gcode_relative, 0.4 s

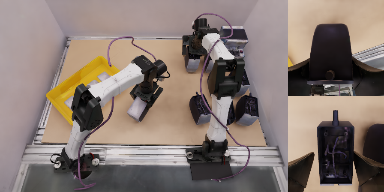R 536 -315 95, 52 -5 -85, -8 -100 0, 84. L 236 -15 117, 3 -3 -100, -60 -80 1, 62. Camera -117 -5 842, 47 -2 -88, -6 -100 -1

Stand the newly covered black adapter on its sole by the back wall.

T1 G91 G1 X-0.4 Y0.4 Z-0.3 A0.0 B0.0 C0.0 S82.5
T2 G91 G1 X86.0 Y46.0 Z68.8 A-7.3 B-10.0 C6.4 S39.9
